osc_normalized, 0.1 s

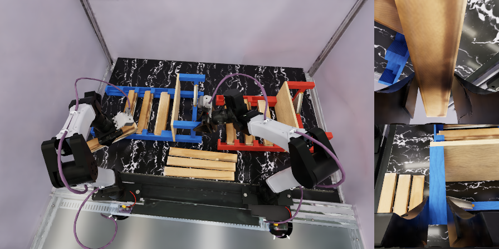R 246 -16 144, 4 93 -36, 100 -5 -2, 23. L 208 367 79, 8 -15 -99, -89 -46 -1, 46. Camera -193 -1 899, 51 3 -86, 3 -100 -1

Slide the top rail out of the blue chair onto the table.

[0.000, 0.000, 0.000, 0.000, 0.000, 0.000, 1.00, -0.046, -0.024, -0.040, 0.009, -0.002, -0.096, 0.93]
